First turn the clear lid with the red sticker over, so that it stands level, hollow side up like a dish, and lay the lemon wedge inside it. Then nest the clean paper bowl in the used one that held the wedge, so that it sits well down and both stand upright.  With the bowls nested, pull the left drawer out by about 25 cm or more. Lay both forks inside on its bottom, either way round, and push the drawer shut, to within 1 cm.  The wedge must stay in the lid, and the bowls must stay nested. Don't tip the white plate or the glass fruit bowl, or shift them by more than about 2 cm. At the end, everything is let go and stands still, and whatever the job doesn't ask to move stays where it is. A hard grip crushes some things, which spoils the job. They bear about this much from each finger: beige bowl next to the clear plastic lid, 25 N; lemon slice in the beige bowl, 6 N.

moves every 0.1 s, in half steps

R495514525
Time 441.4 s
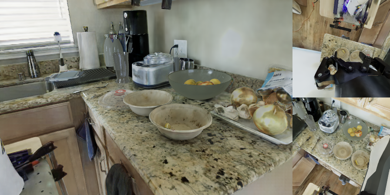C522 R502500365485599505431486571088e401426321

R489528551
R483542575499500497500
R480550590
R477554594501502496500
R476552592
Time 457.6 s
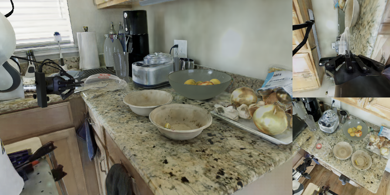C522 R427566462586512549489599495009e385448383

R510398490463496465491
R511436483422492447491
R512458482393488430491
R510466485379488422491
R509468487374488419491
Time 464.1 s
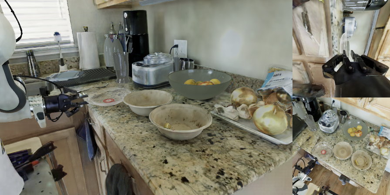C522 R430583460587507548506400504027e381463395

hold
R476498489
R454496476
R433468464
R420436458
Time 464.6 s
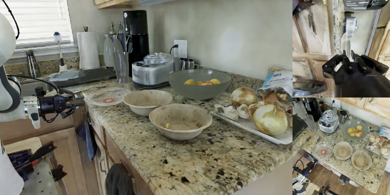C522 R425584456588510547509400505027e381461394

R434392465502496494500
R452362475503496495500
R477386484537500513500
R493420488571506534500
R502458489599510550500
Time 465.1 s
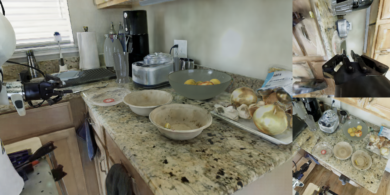C522 R417567454587509548515401493027e382450384

R502486489611510557500
R527500478586518551537
R551502467559524545537
R571500459537530542535
R585496457526532544526
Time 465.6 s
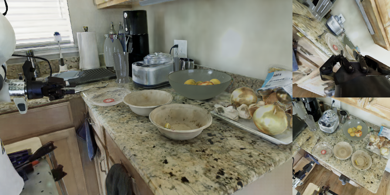C522 R424567449590516541538426445052e387445381

R589492454521534543517
R589490452518534544508
R587492450520534542500
R585492449520534542500
R583494450518534541500
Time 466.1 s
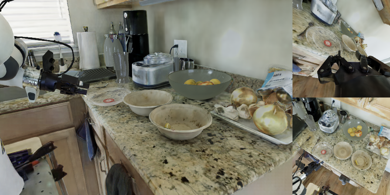C522 R441567441590537524542442431065e399436372

R583494450518534541500
R583494450518534541500
R583494450518534541500
R583494450518534541500
R582494451516534540500
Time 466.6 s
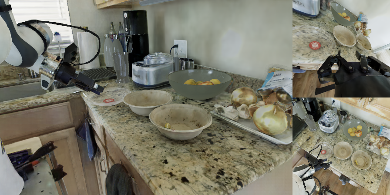C522 R457567432581558510539459417065e410430360

R582494451515534539500
R582494451512532540500
R582494454512532540500
R584494455512532540500
R584496455512532540500
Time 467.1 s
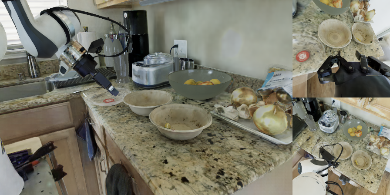C522 R472567423564577500529475408065e417427350

R585496454512532540500
R586498455512532540500
R586498455510532538500
R590498457511532537500
R592498461511532537500
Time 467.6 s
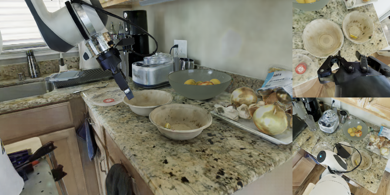C522 R486566414540591495514489402065e422426344

R594502462510532536500
R596506462510530536500
R598520463508528534500
R600532464506528533500
R577532475501518520500
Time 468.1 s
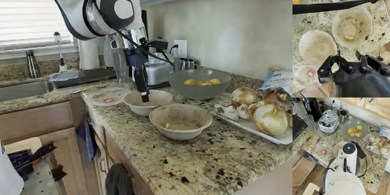C522 R498566406517599499497500400065e425427343

R571542478497514515500
R560546483495512514500
R556548482496512517500
R548538487494508513500
R541536489493506510500
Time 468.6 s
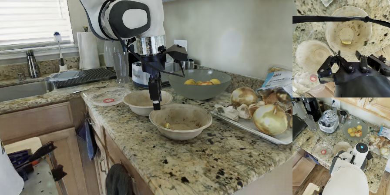C522 R508571402507600501488502401065e429430353

R532534495493506510500
R528532498493506510500
R527530496493504510500
R527528496494504508500
R525528495496504509500
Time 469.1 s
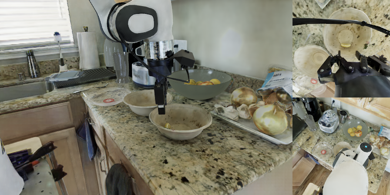C522 R512575400504600501484502401065e432432357

R522528496496504509500
R522528496496504509500
R517524500494502508500
R513520502495500507500
R511516505494500505500
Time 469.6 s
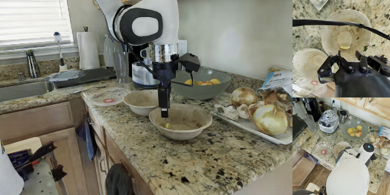C522 R514577399502600502482502402065e434433360

R508514506494500505500
R507514505494500505500
R507514505495500504500
R508514503
R506512502
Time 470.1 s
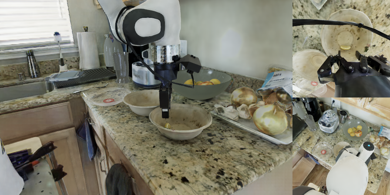C522 R514578399500600500482500402065e435434361

R504506501
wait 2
R497496501
R496496499
R496496499
R496496499
R496496499
R496496499
R496496499
R496496499
R502518501502506501500
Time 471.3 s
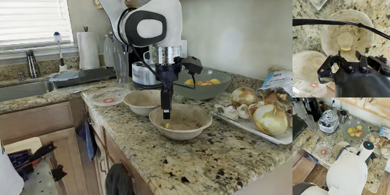C522 R515579400500600499482499402065e436436363

R505540503502510501500
R506562502500508500500
R511582498
R516580499
R518574498
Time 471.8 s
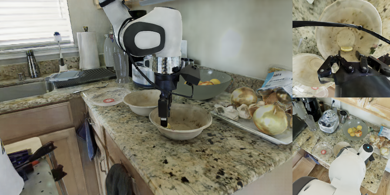C522 R513587400497600501478500403065e439438366

R521556502e537532528
R522540503e532526517
R522526503
R520518499
R518516498496500495485
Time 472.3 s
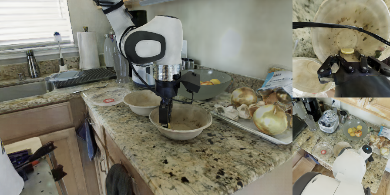C522 R514591400497600501477501403064e443441368

R516516499496498495485
R516516499496498495488
R516516499496498495500
R514516497
R511514498
